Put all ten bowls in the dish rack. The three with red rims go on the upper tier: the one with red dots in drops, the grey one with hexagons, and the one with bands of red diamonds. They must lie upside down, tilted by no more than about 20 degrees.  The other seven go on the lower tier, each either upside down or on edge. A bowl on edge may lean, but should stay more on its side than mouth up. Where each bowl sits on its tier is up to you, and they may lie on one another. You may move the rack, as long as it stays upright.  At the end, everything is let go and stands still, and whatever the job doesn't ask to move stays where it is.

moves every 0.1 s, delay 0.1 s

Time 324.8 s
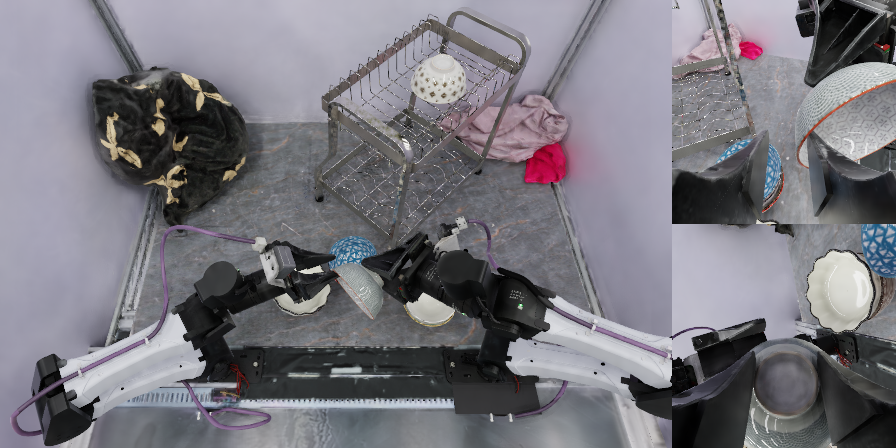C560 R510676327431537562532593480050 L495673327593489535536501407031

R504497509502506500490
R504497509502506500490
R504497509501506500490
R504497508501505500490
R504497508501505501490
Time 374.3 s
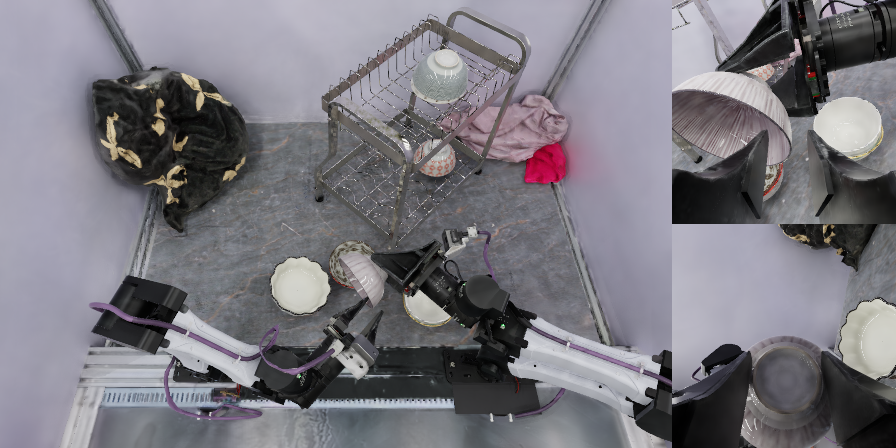C560 R513676333428493569507598516057 L512679309570486570570532437031

R500492500502500504490 L499502501
R500492500502500504490 L499502501
R500493500502500503490 L499502500
R500497500 L500503500
L494504495
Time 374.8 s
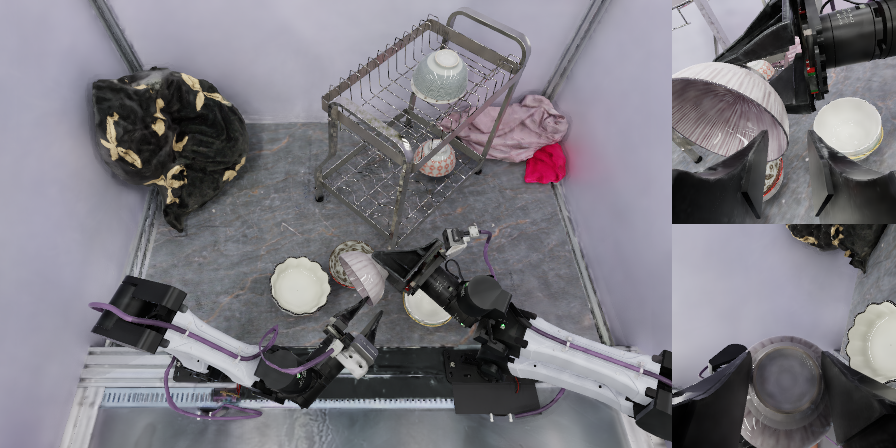C560 R513674333428490569503598518057 L512678309570486570570532437031

R500502500 L489505489
R504503504 L480507481
R507503508 L473507478499498501500
R515503514500500497490 L480512490498495504500
R520503516502499496490 L491518504496492507500
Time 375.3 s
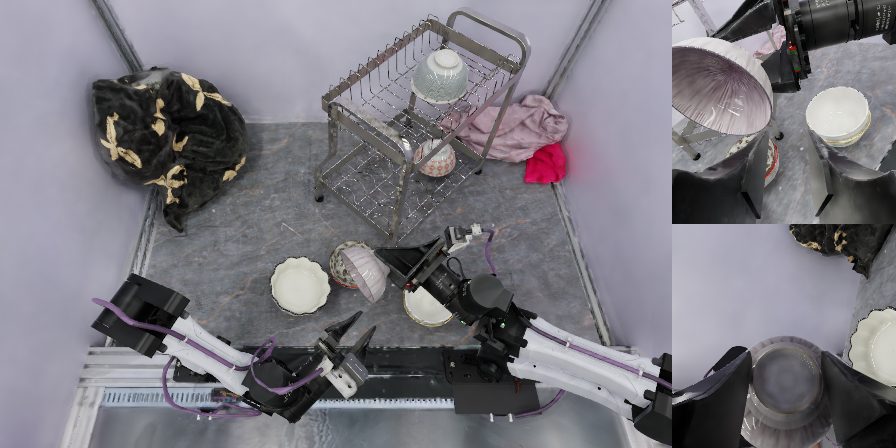C560 R515673336431488571503598519057 L507681300574486566566535434031

R525505516505497492490 L503520517496491510500
R528505513508494489490 L510523522495492512500
R529509509510493484490 L516521522494494513500
R528511505512491480490 L519520520492496513500
R526512500513490478490 L520520519491498514500
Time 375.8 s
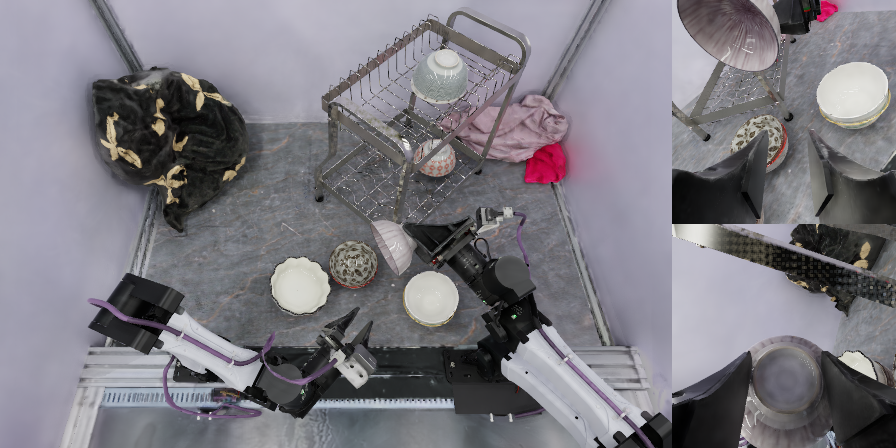C560 R531672348438486577511596527057 L509687307568497573568540439031

R526510498513489477490 L518521519490499515500
R515507494510489482490 L513518513491500512500
R516503496511490482490 L510518512490500513500
R518500498513490482490 L510518513489499514500
R518498500513492484490 L508513514490498512500
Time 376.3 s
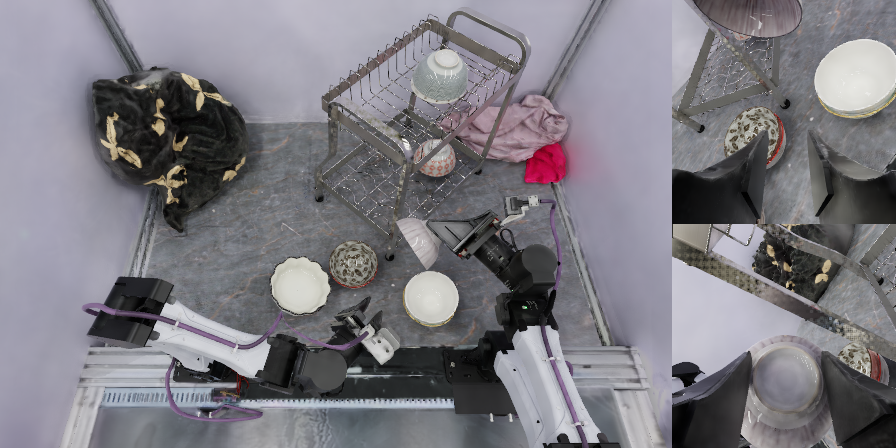C560 R543676352434491575530588537057 L514692314566514574563543435031

R521497510514495483490 L507514515489497513500
R517497514514495483490 L505518514488497516500
R517496517514496483490 L505518514488497516500
R518497526515498484490 L504515514487496515500
R515498531515499484490 L501516513487496515500
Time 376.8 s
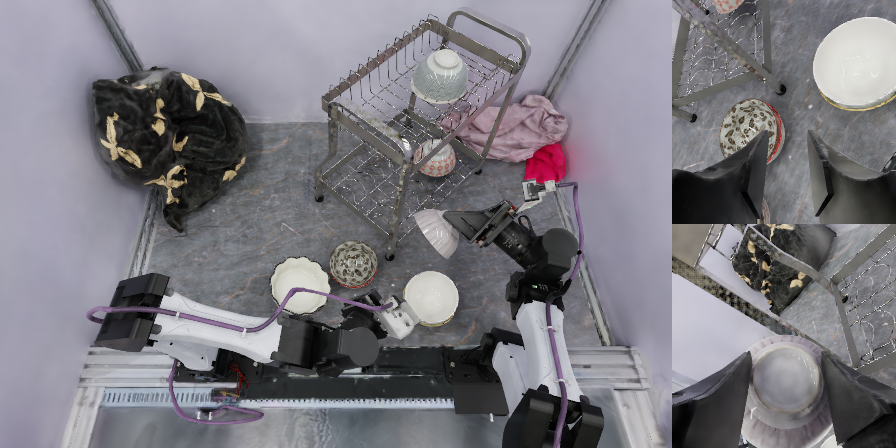C560 R553676359433493574544577547057 L518695320561533572558543431031

R514499536516499484490 L500515513487495516500
R514498540517500484490 L499514513487495516500
R514499542518501484490 L498513513487495516500
R513497542518502484490 L496513512486495515500
R509496530515502488490 L496511509490496512500
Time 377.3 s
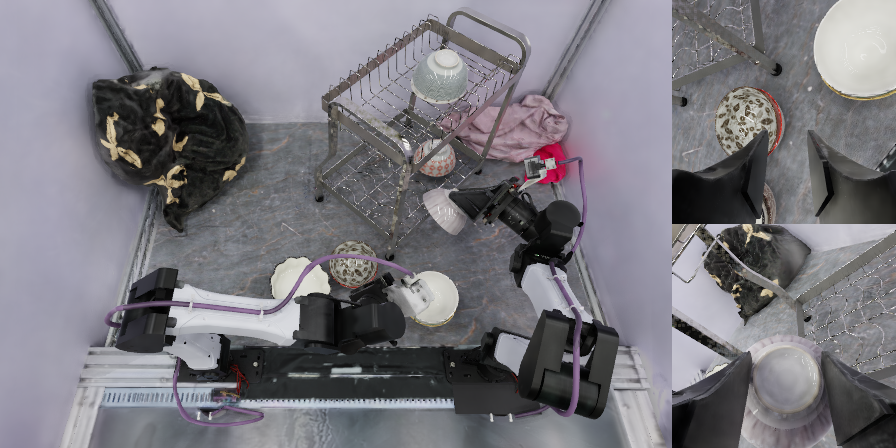C560 R560679376432493573555561557057 L519698325551555567553541426031

R507497531514502489490 L495510508490496512500
R507499534514502489490 L495510508490495513500
R508502544515502488490 L497508511488494513500
R506501534512503491490 L497506510491494510500
R506502534512503491490 L494507509491495511500
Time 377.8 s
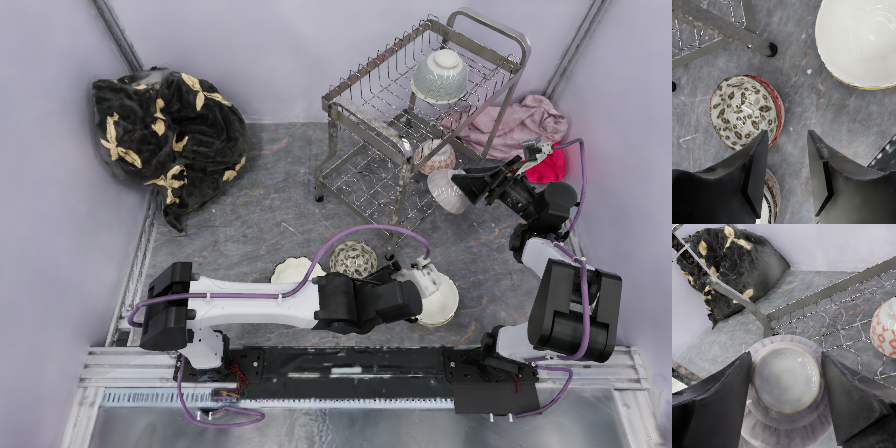C560 R563681388432490573562547564057 L519700328542567561551538423031

R505501535514503491490 L492508508490495513500
R507502545516503490490 L494507510489495514500
R506503535512503492490 L494506509491495511500
R505504534512503492490 L491507507491495511500
R504502535514503491490 L491507506490495512500
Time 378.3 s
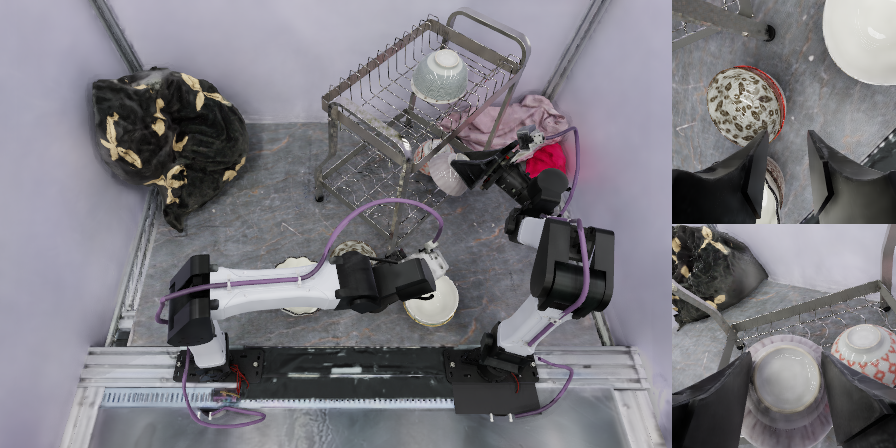C560 R567685402433486573567532567057 L518702330530579553548535420031

R505503544516503490490 L493506509489494513500
R504506535511503492490 L494505509492495511500
R501508534510503492490 L490507507492495511500
R499507534510503492490 L488507505493496511500
R498507539511503492490 L491504506493496510500
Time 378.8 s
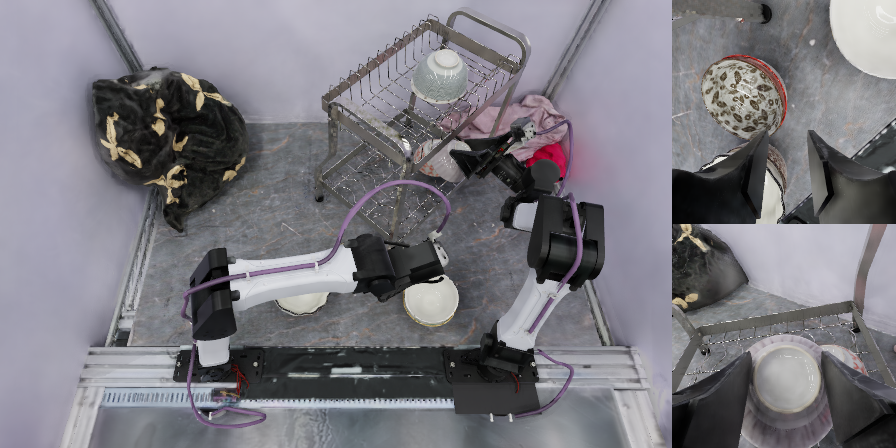C560 R568688414432482571569517570057 L518704333521587545548531418031

R498509533508503494490 L492504506495495508500
R497509527504503494490 L492504505496496508500
R495506523503502494490 L492504504496496507500
R493503522503502494490 L494502504497497506500
R493507521500502496490 L494502505498496505500
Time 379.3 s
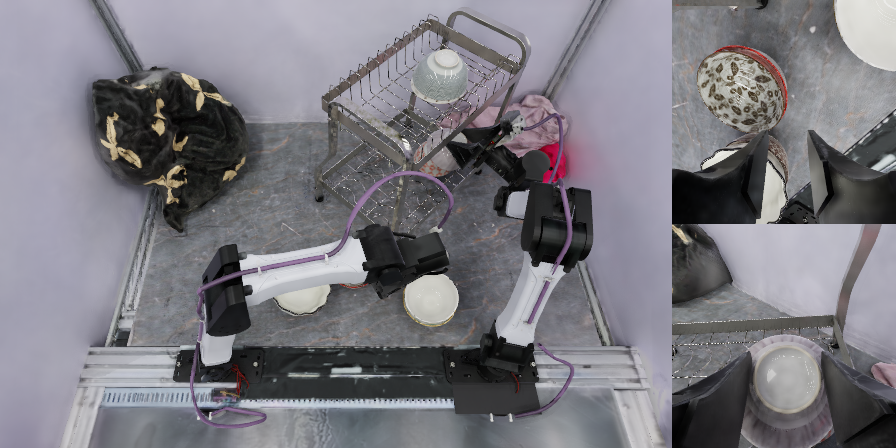C560 R567690424431479569570504571057 L517705333515591539547528417031

R494512518497502497490 L494502505499497505500
R496512515496502498490 L495502505499497504500
R496510514496502498490 L496502505500497504500
R496509514496502497490 L497502505500497503500
R494509514495502497490 L497501503500497503500
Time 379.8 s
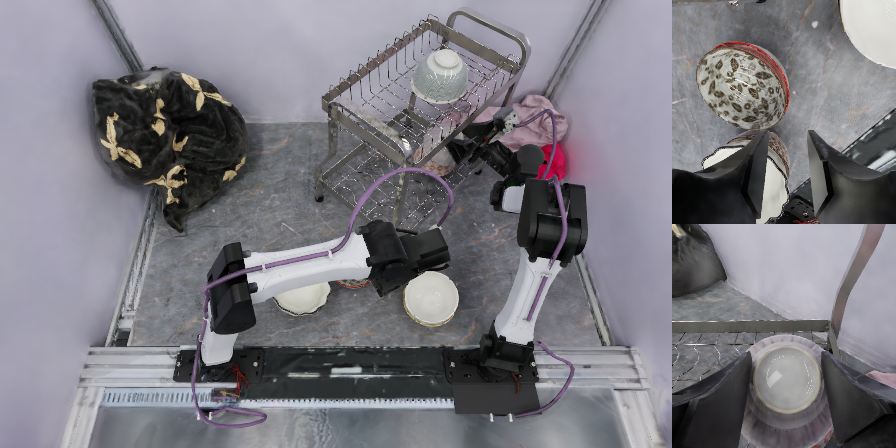C560 R566692428430480569570501571057 L517705334512592537547528416031

R493510514495502497490 L498500503500498502500
R495510511495502498490 L498500503
R496510509495502499490 L497500503
R498509507495502499490 L498500502
R498507506496502499490
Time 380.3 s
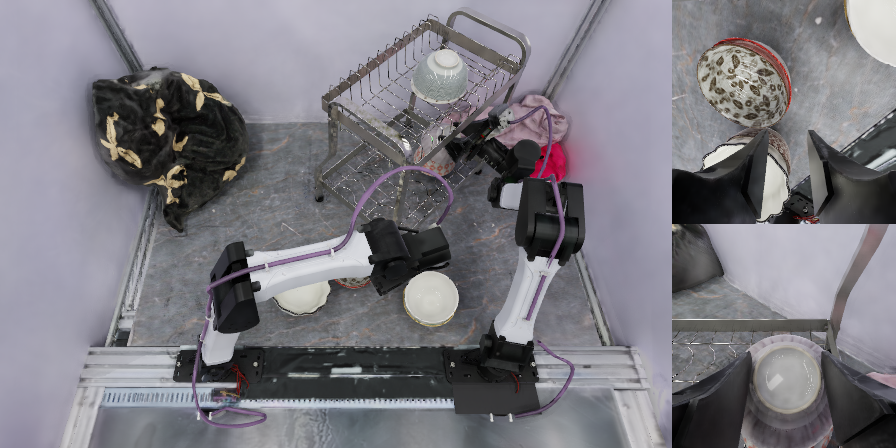C560 R565693430430483569570500571057 L516705334509593537548528417031

R498505506496501499490
R498505506497501499490
R498504505497501500490
R498504503
R499504502
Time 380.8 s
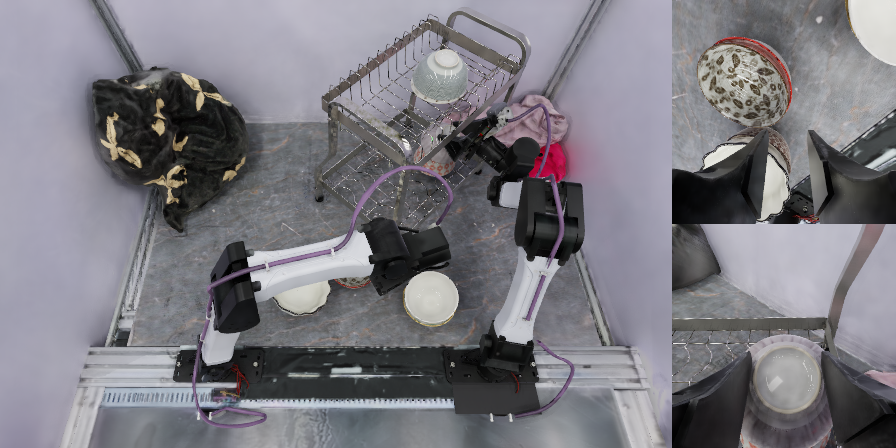C560 R564694431430484570571500571057 L516705334509593537548528417031

R500503501
hold
hold
hold
R500498499
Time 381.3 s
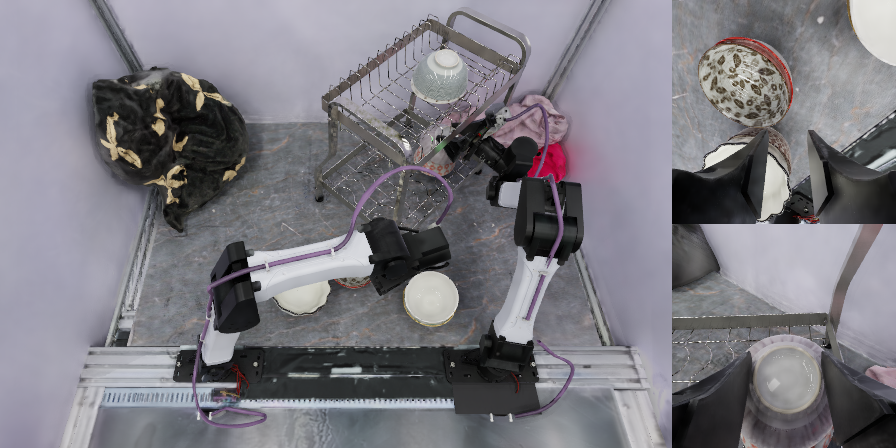C560 R564695431431486571571502570057 L516705335509592537548529417031

R500498499
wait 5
R499500500499500498490 L499505500499499501500
R499501501498500497490 L498509501498498503500
R498503502496500495490 L495518501496497507500
R497503503495500494490 L492526502494496510500
R496501503495500494490 L488531502493495512500
R495498501495499494490 L485531502492494512500
R494495500496499494490 L488527501493495508500
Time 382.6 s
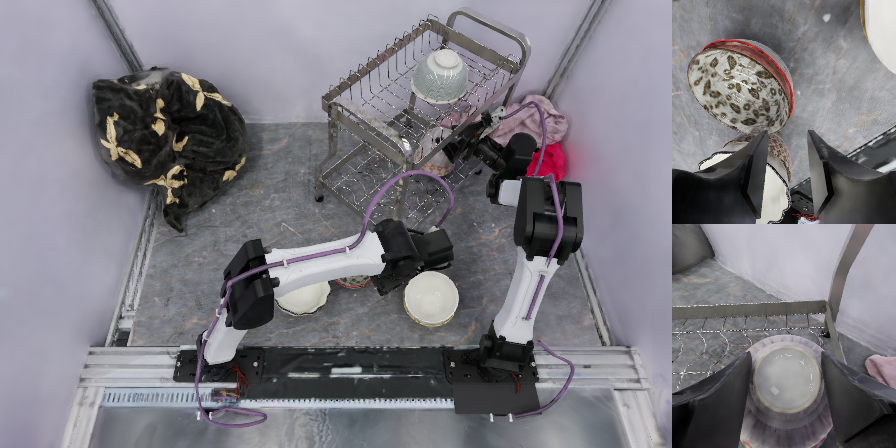C560 R564700433430494572571503570057 L514714337497594534548531418031

R495493500497499494490 L491524501495497505500
R495491499498499494490 L494520499496499502500
R494489499499499494490 L495521498496500501500
R494488498499499494490 L496518497496500501500
R494488498499499495490 L497513497497500500500
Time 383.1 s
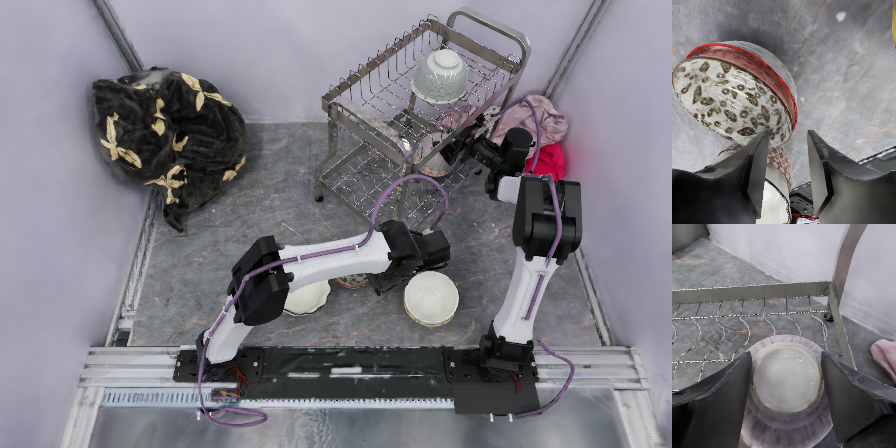C560 R563704434430502572572505570057 L513720338493594533549532419031

R493487498499499495490 L497509496497500500500
R494487498499498494490 L496509495496501501500
R494487499499498494490 L495507495496501502500
R494487499498499494490 L495507495496501501500
R495489499498499494490 L495506496497500501500
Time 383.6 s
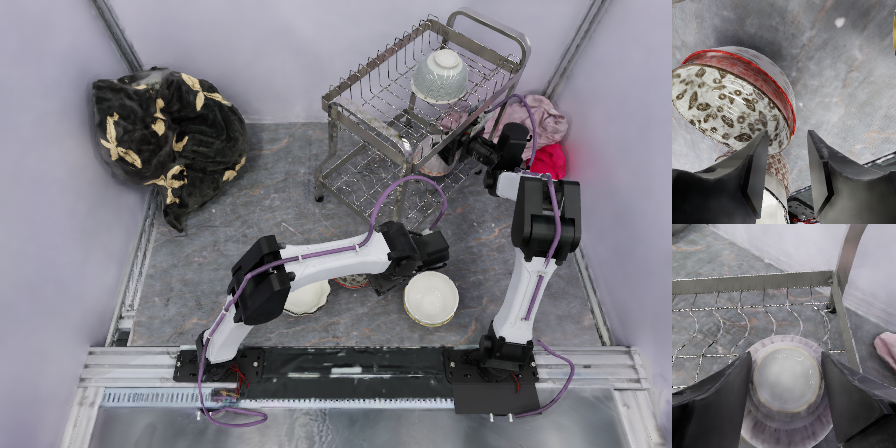C560 R562706435430509571571505570057 L513721338494595532550530419031

R495490498498499494490 L496504496
R495491498498499493490
R495493497497499493490 L501498499
R495494497496499493490 L501498500
R495495497496499493490 L501498500
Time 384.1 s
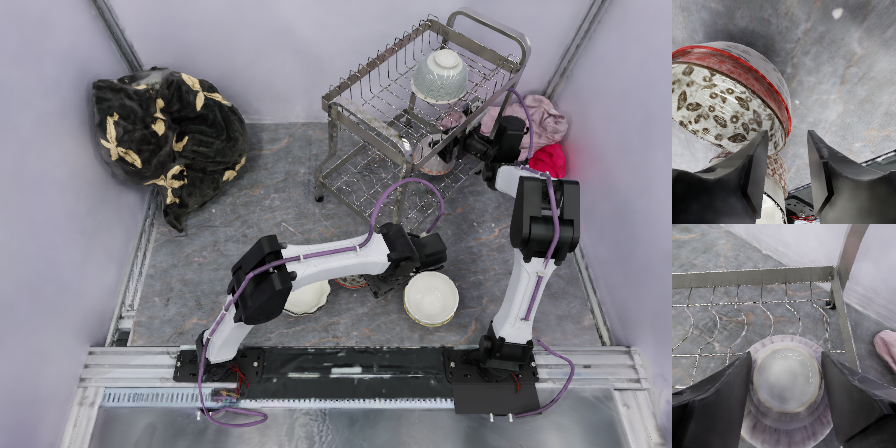C560 R561707436431516570572503570057 L512723337493595529550529418031

R496495496496499494490 L501498501
R496496496496499494490 L501497501
R497496494497499495490 L501498501
R498495494497499497490 L501498501
R498495493498499498490 L501498501
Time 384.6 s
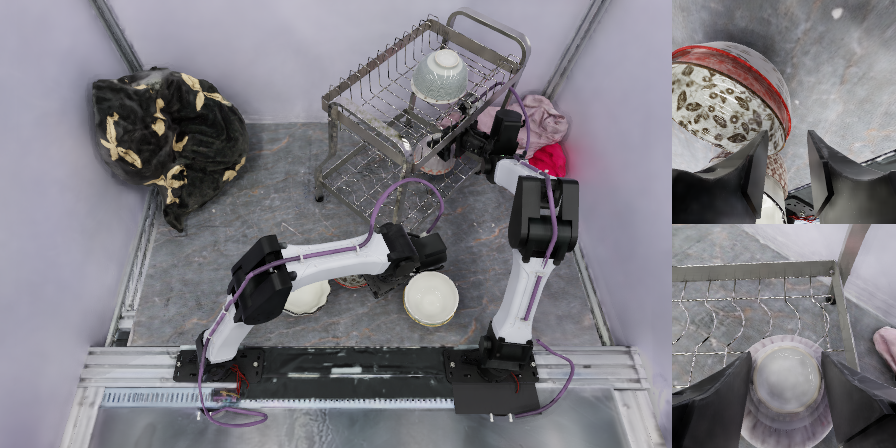C560 R560707437431521570572502570057 L512723337493595529550529418031

R498494493 L501498500
R498494493 L501498500
R498494493 L500498501
R499495493 L501498501
R498494494 L501498500
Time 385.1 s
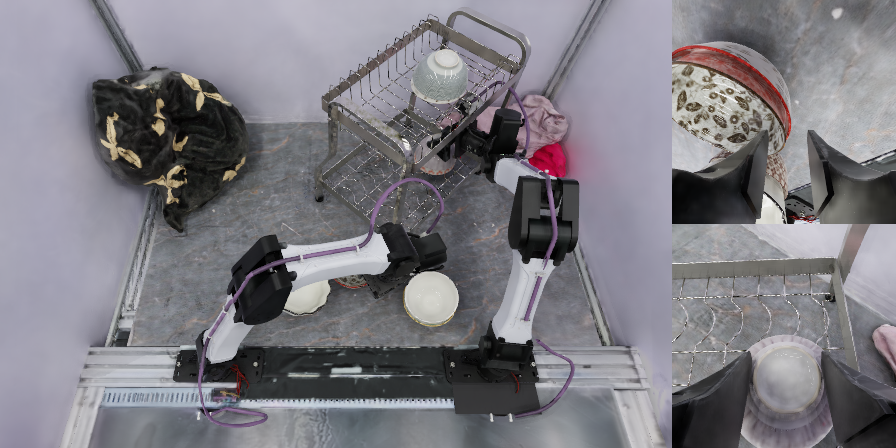C560 R560707437432523570572502569057 L512723337493595529550529418031

R498494496 L501498501
R498495498 L500498501
R498496499 L500498500
R498497499 L500498501
R498497499 L500498501
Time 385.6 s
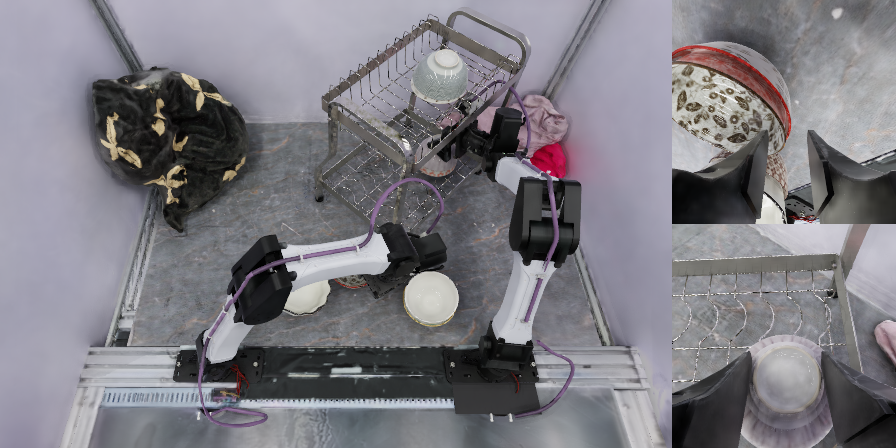C560 R560707436432525569572502569057 L512723337493595529550529418031

R498497499 L501498501
R498497499 L501498500
R498498499 L501498500
R499499500
R499499500
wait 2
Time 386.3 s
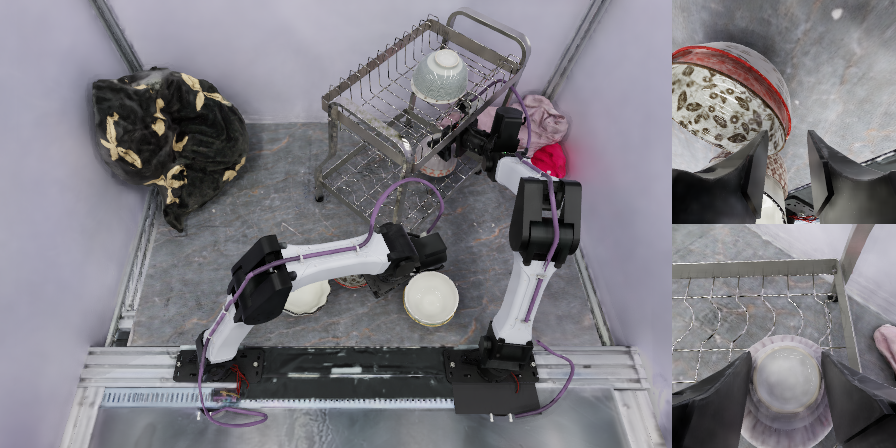C560 R560706436432524569571501570057 L512723337493595530550529418031

R500502500
R500502499
R500503499
R500502499499500500522 L499499500500501501469
R500501500499500500522 L499499500500501501469
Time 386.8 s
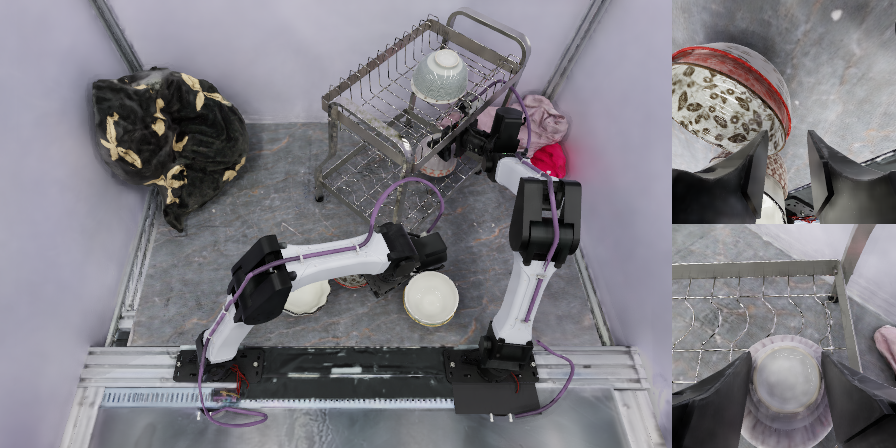C560 R560706436431523569571501570057 L512723338493595530550529418026

R500501500500500500521 L499500500500500501480
R501504500 L498501499
R501508500497501500500 L498501499
R501510499496501500500 L498501499
R501510499496501500500 L498501499
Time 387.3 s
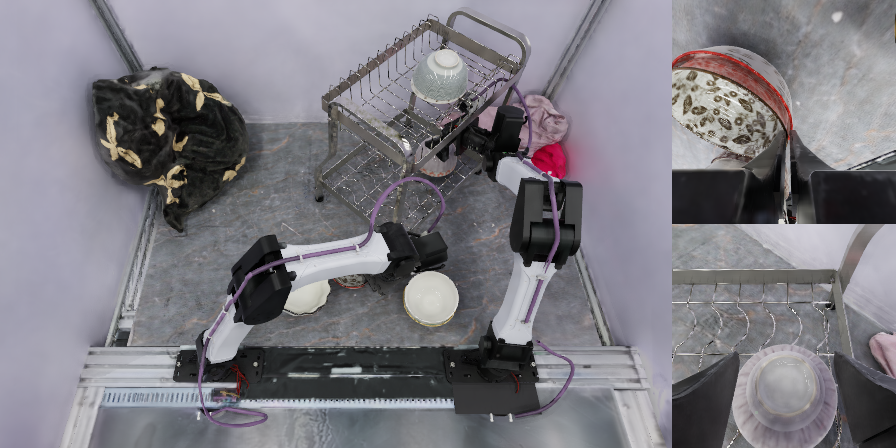C560 R560703436431521569571499571077 L512722338493595530550529418002

R501510499496501500500 L498501499
R501510500496501500500
R501509500497501500500
R501507501
R501506501
R501505502
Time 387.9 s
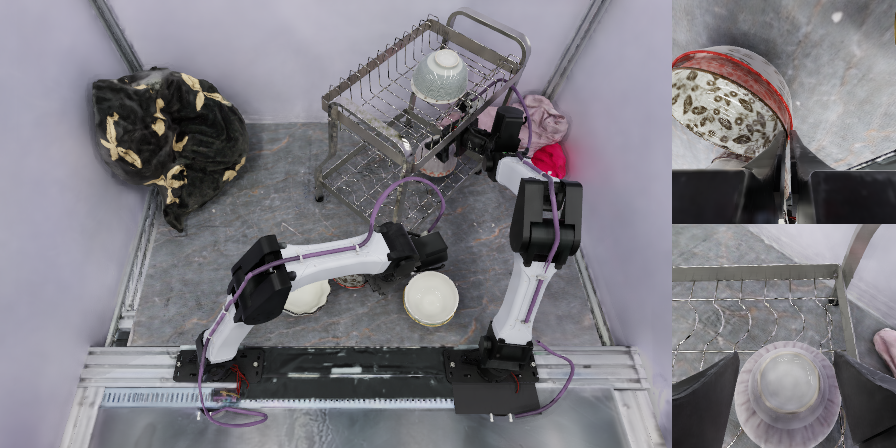C560 R560704435431523569571501571077 L512722338494595530550529418002

R501505502
R501505501
R501504501
R500504501
R500504501
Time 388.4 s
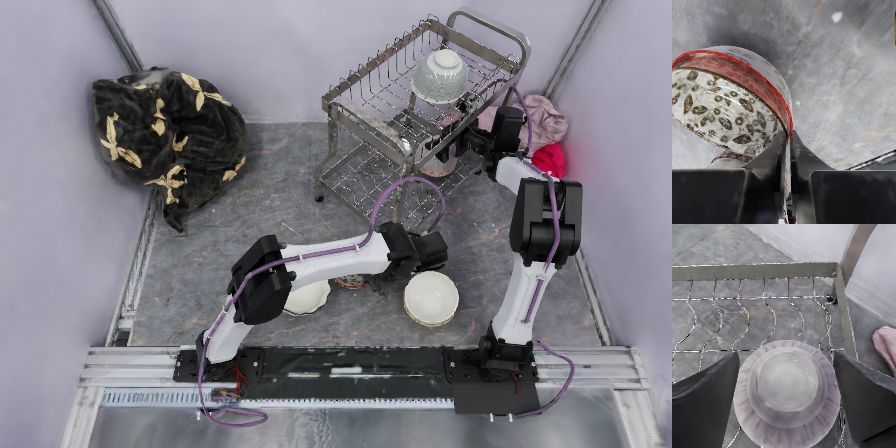C560 R560705436432523569571501570077 L512722338494595530550529418002

R500502501
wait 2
R500497500
R500498500
R500498500
R500498500
R500498500
R500498500
R500498500
R500496500502500501500 L500493500
R501495500503500502500 L499486499
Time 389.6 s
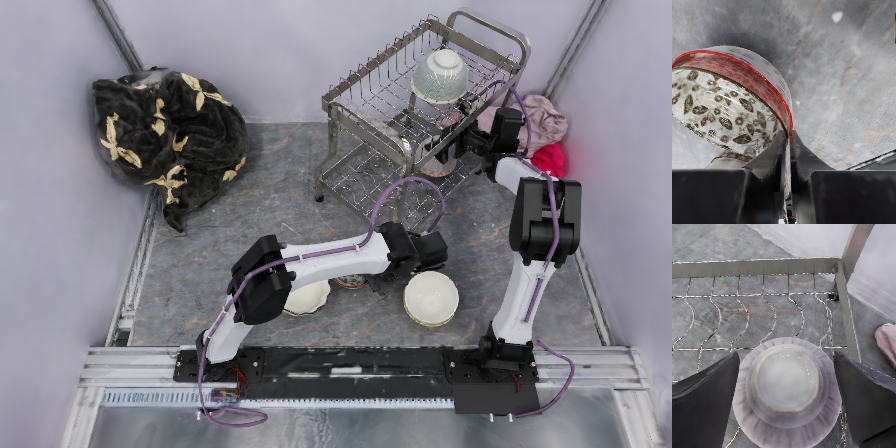C560 R560706436432524569571502570077 L512722338493595530550529418002

R502493499505500503500 L499474499
R503494497505500504500 L498467499
R504496493505499505500 L496461500500501500498
R505494492505499505500 L494459501501502501498
R507492492505499505500 L488459508503506501499
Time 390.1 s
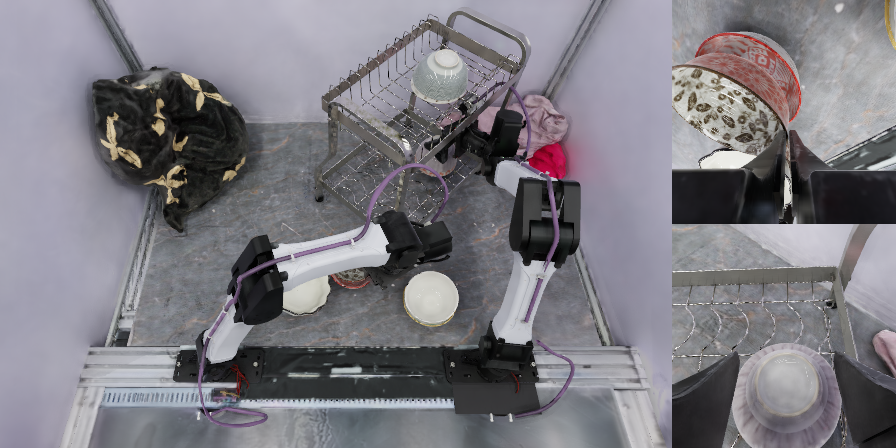C560 R559705435431518570572502570077 L513710338495595530551528419002

R508490492505499504500 L485459515506511501499
R509489492505499504500 L484463519507513501499
R509489491505499503500 L486453522512513498499
R509488491505499503500 L490442524516512494499
R509487490506499503500 L494434525519512491499
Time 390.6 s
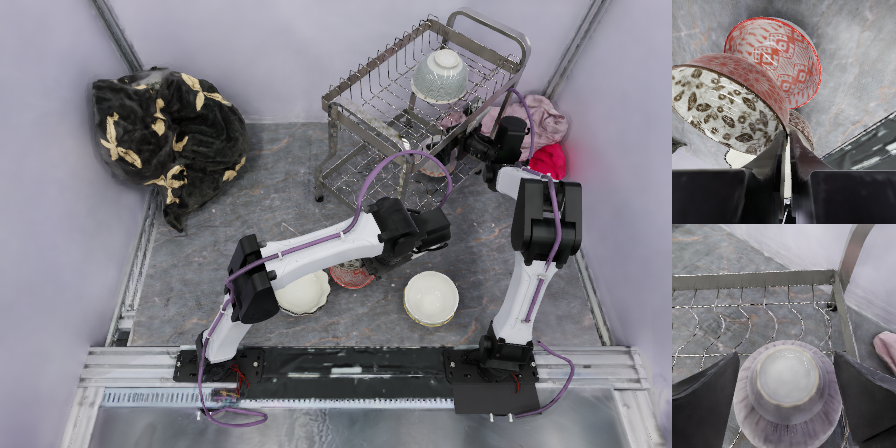C560 R561705434431513571572503570077 L510702340496595532543530415002

R511485489506499503500 L495431523522510489499
R512485487506499503500 L494433522523507488499
R511483488506499502500 L494443520521505489499
R512481483507499503500 L500448516523503486499
R513478479507499504500 L506451513525501482499
